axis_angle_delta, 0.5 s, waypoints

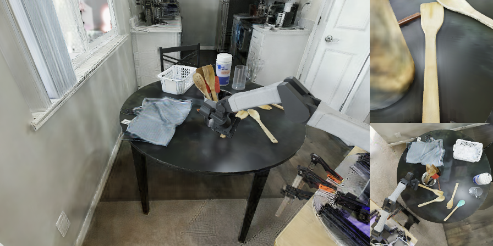R 569 23 16, 29 -69 -66, -95 -30 -10, 54. Camera 84 654 601, 65 -52 -56, -62 -79 1

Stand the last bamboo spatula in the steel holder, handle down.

position: 0.0 0.0 -0.4; rotation: -0.86 -0.16 -0.48 0.9; gripper: 5.4
